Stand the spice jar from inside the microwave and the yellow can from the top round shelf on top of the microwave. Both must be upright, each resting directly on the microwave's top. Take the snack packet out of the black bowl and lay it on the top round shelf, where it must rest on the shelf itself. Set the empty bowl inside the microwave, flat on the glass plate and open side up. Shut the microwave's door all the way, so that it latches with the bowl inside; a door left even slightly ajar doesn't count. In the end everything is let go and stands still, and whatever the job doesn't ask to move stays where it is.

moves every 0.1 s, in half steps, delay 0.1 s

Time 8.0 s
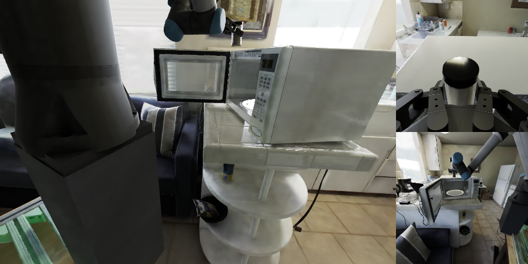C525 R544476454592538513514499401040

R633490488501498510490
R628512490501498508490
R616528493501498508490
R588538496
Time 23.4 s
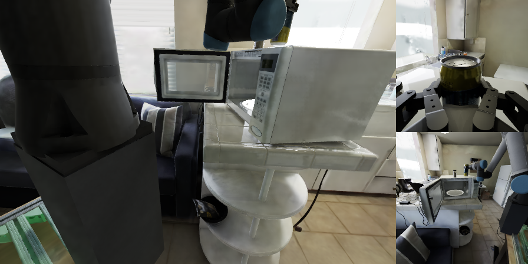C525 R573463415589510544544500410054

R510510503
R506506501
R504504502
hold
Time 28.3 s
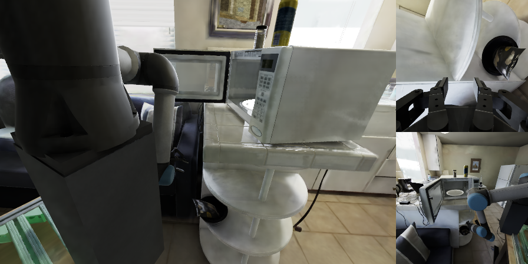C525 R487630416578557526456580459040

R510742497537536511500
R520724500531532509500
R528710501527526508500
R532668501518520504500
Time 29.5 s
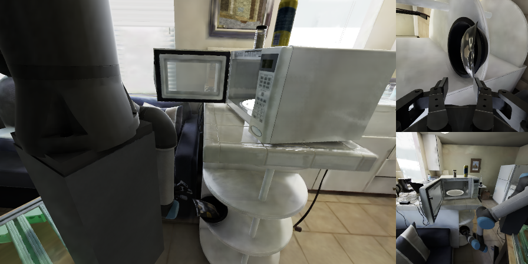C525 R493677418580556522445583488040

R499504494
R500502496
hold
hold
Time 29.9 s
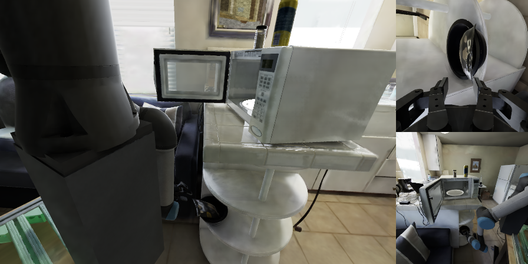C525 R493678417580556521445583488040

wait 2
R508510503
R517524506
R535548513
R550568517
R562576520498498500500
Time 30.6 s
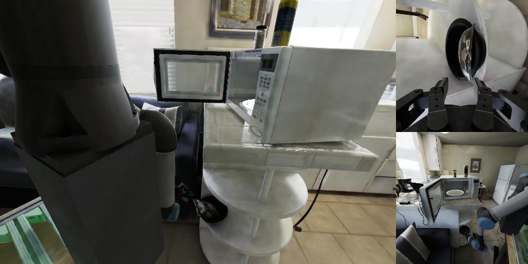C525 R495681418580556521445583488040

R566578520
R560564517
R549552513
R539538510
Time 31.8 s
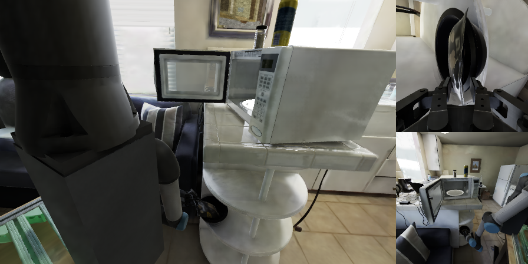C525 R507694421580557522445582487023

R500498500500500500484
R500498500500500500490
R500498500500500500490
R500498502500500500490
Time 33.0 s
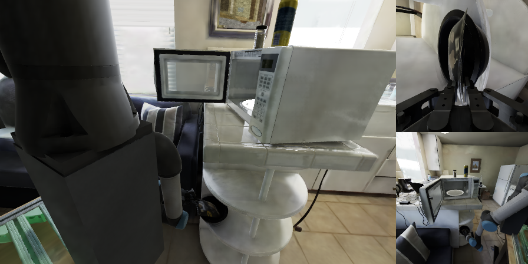C525 R507691421580557521445582487010

R469386493503500490490
R450372485501500492490
R419352473500500496490
R394338464498500502490
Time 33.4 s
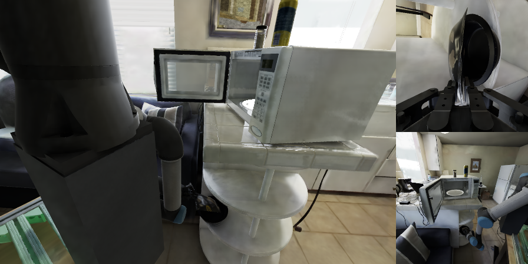C525 R503679420581554522448584487010

R379322457497502506490
R371310454495502509490
R386304458495502511490
R402302465495502511490
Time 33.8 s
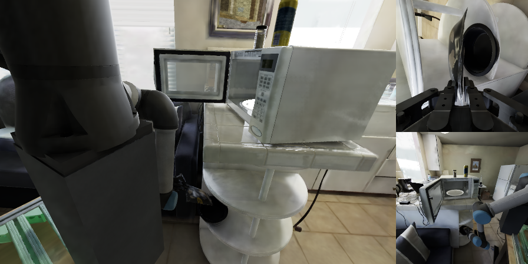C525 R490659415580556520446583486010

R431312476495502511490
R455322488495502511490
R484348498497504506490
R506370503496504504490
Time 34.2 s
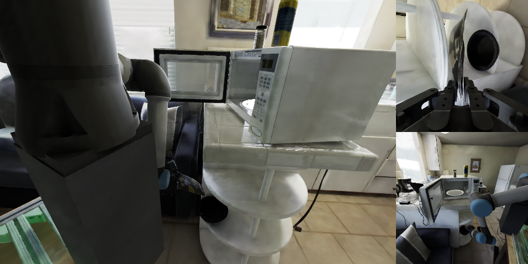C525 R481637412578560518442580485010

R533400509500506498490
R551424511501508494490
R582452516503512488490
R608472518504514482490
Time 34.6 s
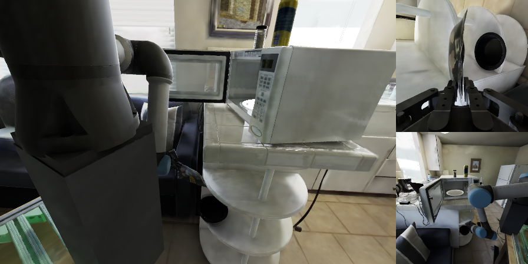C525 R483624413578560516441580485010

R645500523505518471490
R673524526507522465490
R687548523506524461490
R691566520504524461490
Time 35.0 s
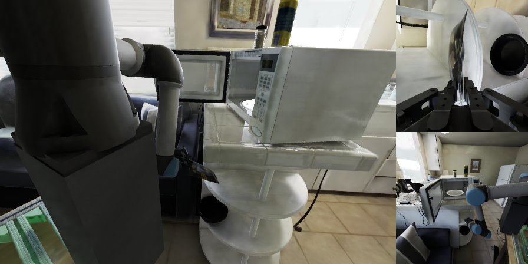C525 R499622416585552512449585491010

R666570513503520468490
R639570507502516476490
R603560502501510484490
R572552499501506490490
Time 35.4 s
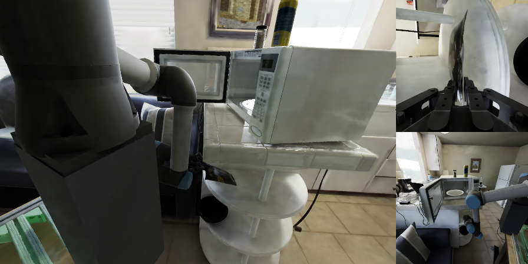C525 R519630419592540505461592496010

R546538498501504494490
R526526498
R514516497
R506510497
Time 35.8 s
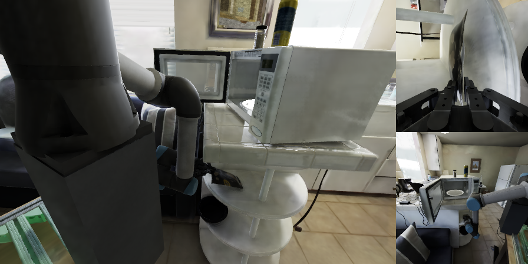C525 R526634419593537504463593497010

R502506496
R500506496
R500504496
R500504498
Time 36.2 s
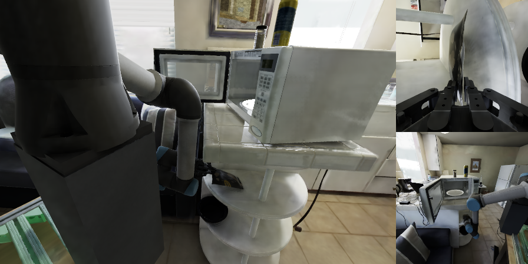C525 R527635419593536503464593498010

hold
hold
hold
hold
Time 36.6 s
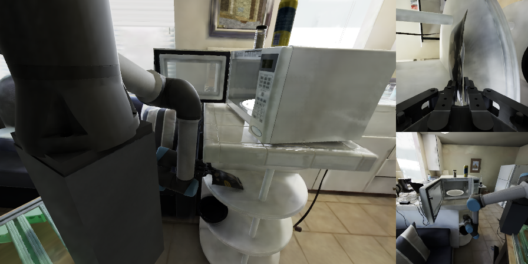C525 R527635419593536503464593498010

hold
R500500500498500500539
R500500500498500500539
R500500500498500500539
R498500500500500500539
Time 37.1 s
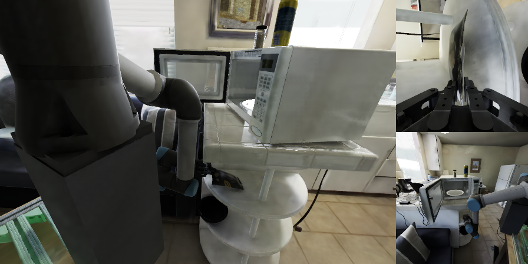C525 R527636418593536503464593498013

R498498500500500500533
R500498500500500500519
R486498499500500500505
R472498501
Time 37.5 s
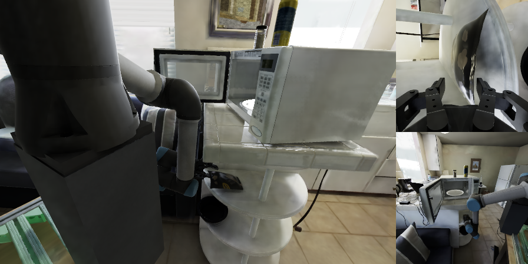C525 R527636418593536503464593497049

R452496500
R436494502
R426494503
R420494503
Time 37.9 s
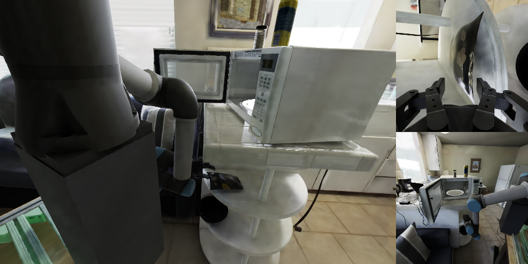C525 R522636417593537503463593496049

R420508503501494506489
R420522505499490510489
R420558505496482522489
R418590508493474533490
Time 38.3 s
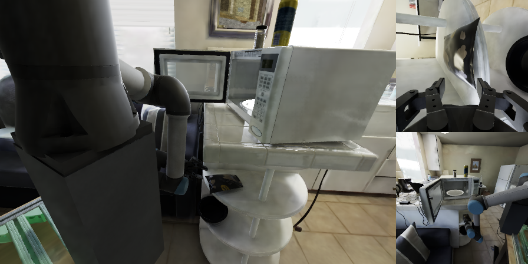C525 R512638417592539504462592495046

R422626503493474537500
R423656497494476541500
R430682486497488536500
R438700480499498532500
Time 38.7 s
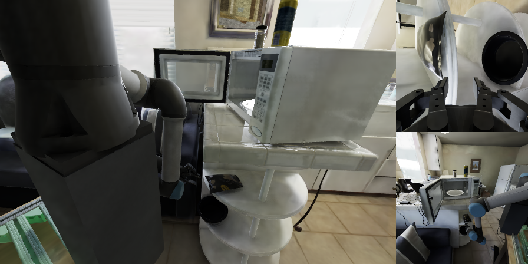C525 R503651417585551512450586488038

R452698476502506526500
R466692477504510522500
R482658482503510516500
R495626488503508512500
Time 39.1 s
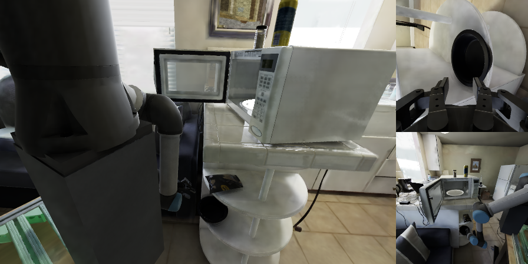C525 R497674415578561511440579489038

R499584494503506508500
R502550498502504504500
R502528500
R502514500
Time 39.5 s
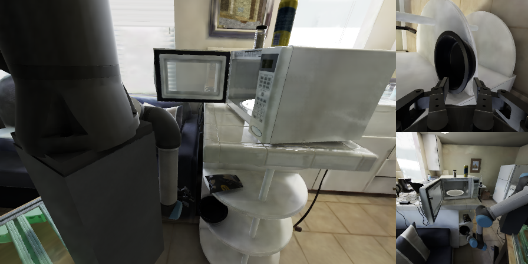C525 R496686413576564509437577491038

R500506502
hold
hold
hold
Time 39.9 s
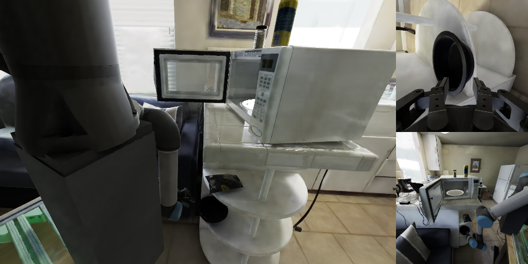C525 R496687413576564509437577492038

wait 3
R510512501
R520522500
R540544502
R559562505
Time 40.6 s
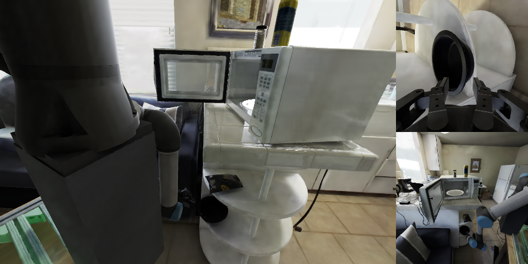C525 R497689414576564510437577492038

R563564504
R561562504
R549548503
R538536502
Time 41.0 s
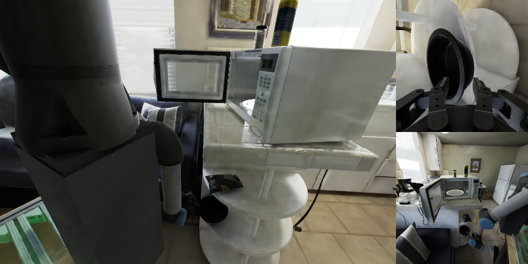C525 R504696414576564510437577492038

R530528501
R524522502
R518514500
R512508501
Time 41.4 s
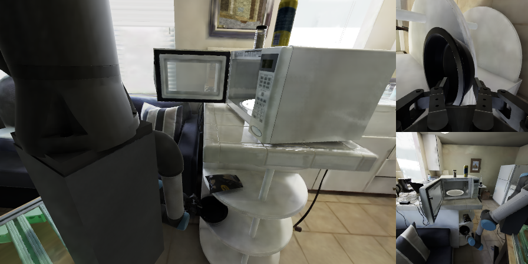C525 R508700415576564510437577492038

R506504499500500502462
R504504500500500502462
R502502500500500500462
hold
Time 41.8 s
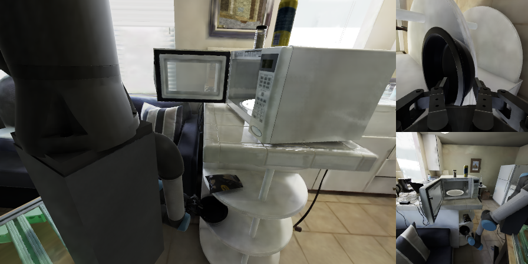C525 R509701415576564510436577492034

R500498500500500500472
R500498500498500500485
R500498498498500500491
R500498500500500500491
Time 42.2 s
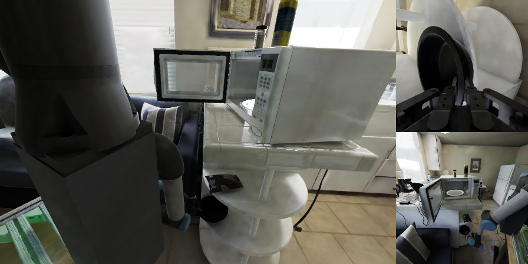C525 R509701414576564509436577492009

R500496504500500500491
R502496504
R502496504
R502498504
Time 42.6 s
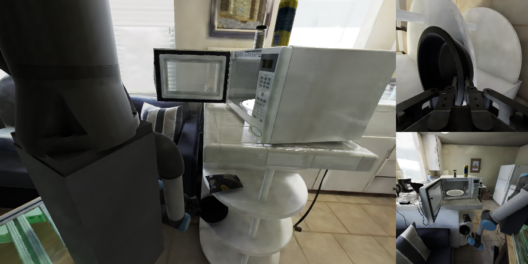C525 R509701414576565509436576491009

hold
hold
hold
hold
hold
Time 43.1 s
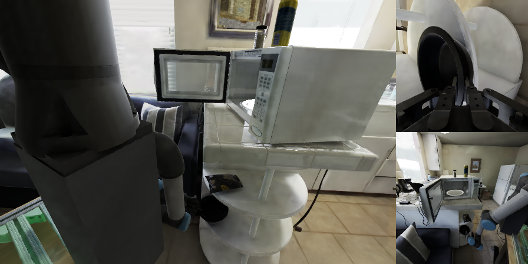C525 R509700415576564509436577492009

hold
R498502498
R493494495
R489488493
R475468488
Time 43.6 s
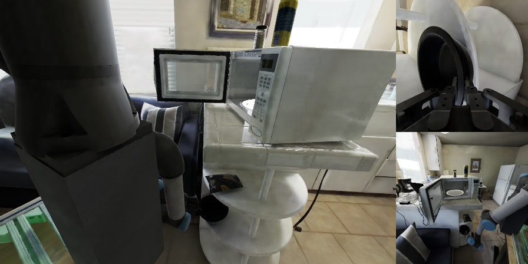C525 R509700415576564509436577492009

R460450486500502500491
R433430476500504502491
R411414468500506502491
R385400456500508504491
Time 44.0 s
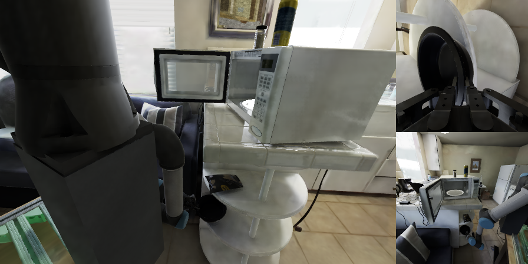C525 R505696413576565509436576492009

R365390448500508504491
R357380449501508506491
R353372451501508506491
R358360465500504504491
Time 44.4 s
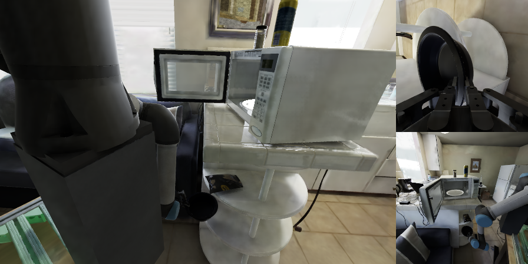C525 R490684407574567506434575494009

R365350478498502504491
R382338501498498502491
R393328520498494502491
R412316544498490500491
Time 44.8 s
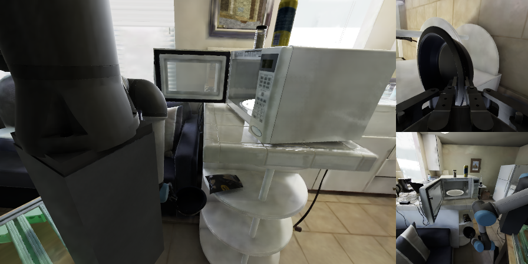C525 R474667405573568505432573494009

R426308563500486500491
R437296576500484500491
R446286583500484498491
R453278583500484498491
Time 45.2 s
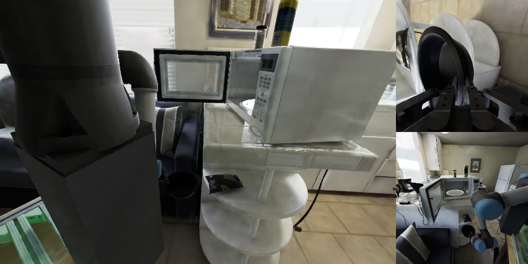C525 R464645412573568508432573491009

R457272580498484498491
R465268574498484498491
R468266567500484496491
R478262560500486496491
